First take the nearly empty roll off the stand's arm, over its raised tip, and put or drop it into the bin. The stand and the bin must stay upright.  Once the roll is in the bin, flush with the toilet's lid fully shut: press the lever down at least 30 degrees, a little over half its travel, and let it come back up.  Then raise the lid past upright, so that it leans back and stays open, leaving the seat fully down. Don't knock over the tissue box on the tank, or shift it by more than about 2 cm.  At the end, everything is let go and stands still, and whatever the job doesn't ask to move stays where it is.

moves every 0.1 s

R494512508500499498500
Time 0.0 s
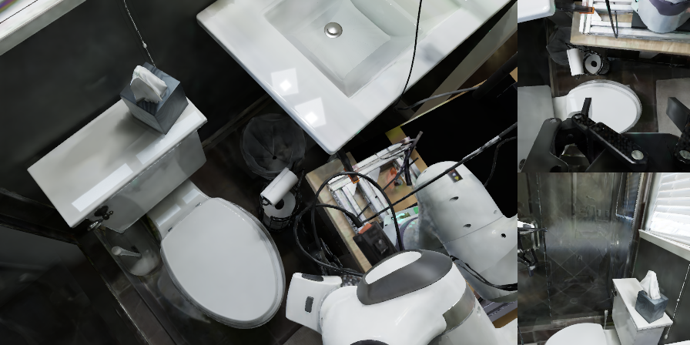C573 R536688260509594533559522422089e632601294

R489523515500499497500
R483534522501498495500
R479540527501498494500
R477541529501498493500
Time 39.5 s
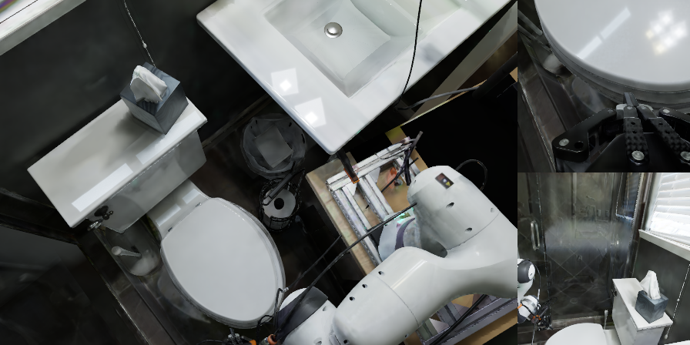C573 R477843216468576557594531511000e531690226

R491524499493503505500
R490519500494503505500
R489515500495502504500
R489513500495502504500
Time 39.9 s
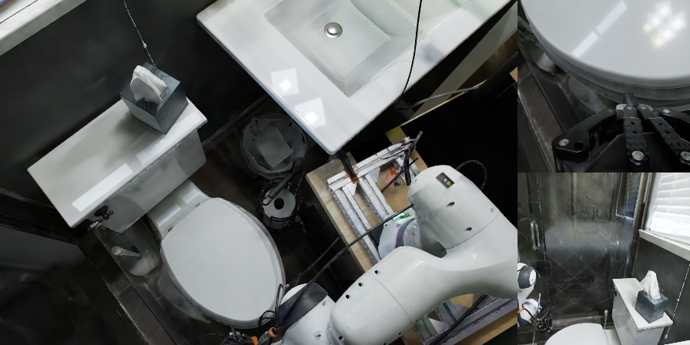C573 R477848216469577555594532508000e532695227

R490512500496501504500
R491511500496501504500
R492511500496501504500
R492509499496501504500
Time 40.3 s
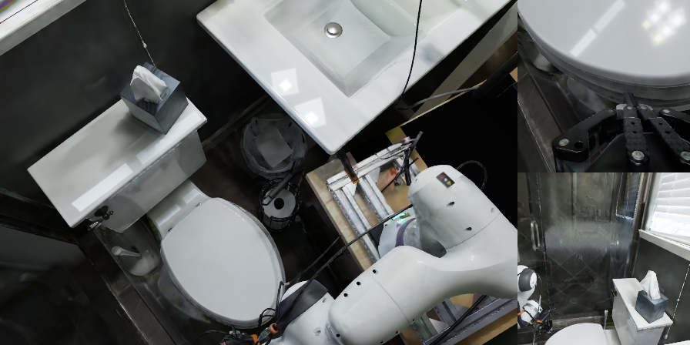C573 R477852217470578554594532506000e532698228

R491506499497501504500
R490503499497500504500
R490502498497500504500
R491501498497500504500
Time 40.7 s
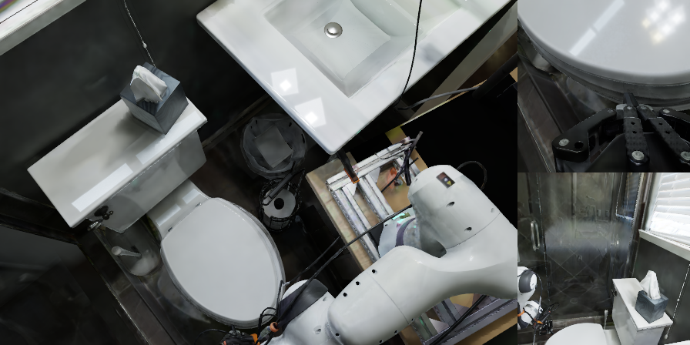C573 R476853217470579554594533505000e532699229

R491500498497500504500
R493500499498500503500
R495499499
R498499499
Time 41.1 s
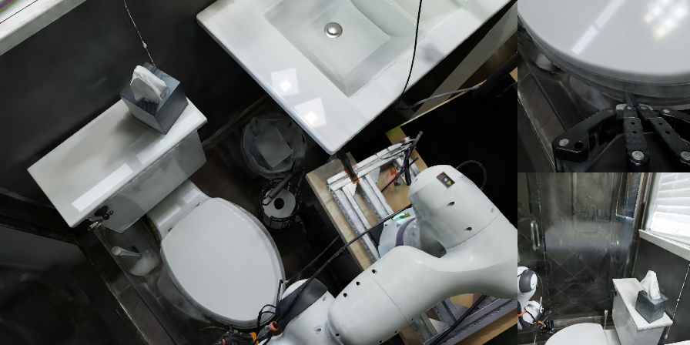C573 R474853217469579552594535503000e532699229

hold
hold
hold
hold
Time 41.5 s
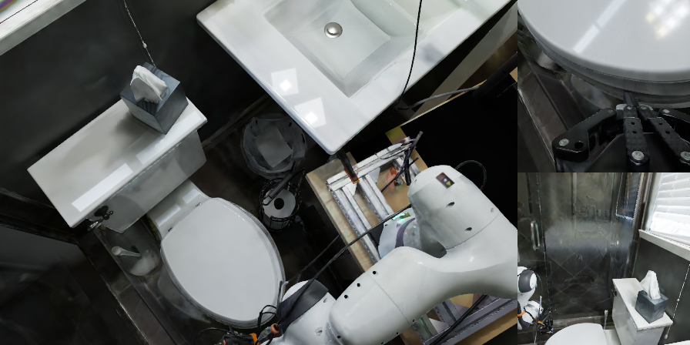C573 R474853216468579552593536503000e533699229

hold
hold
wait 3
R501499504
R502499507500499500500
